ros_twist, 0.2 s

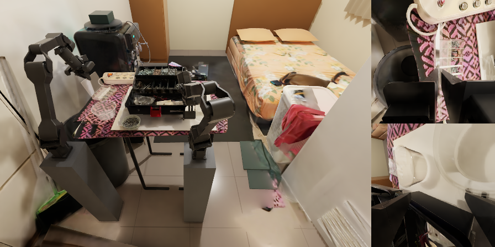R 281 -267 43, 64 -6 -77, -77 -2 -64, 86. L 450 331 92, 13 -32 -94, -23 -93 28, 1. Camera -462 -249 628, 71 0 -70, 1 -100 0

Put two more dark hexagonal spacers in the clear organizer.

right_twist: {linear: {x: 0.005, y: 0.000, z: -0.003}, angular: {x: -0.03, y: -0.05, z: 0.01}}
right_gripper: {position: 0.086}
left_twist: {linear: {x: 0.000, y: 0.000, z: 0.000}, angular: {x: 0.00, y: 0.00, z: 0.00}}
left_gripper: {position: 0.000}
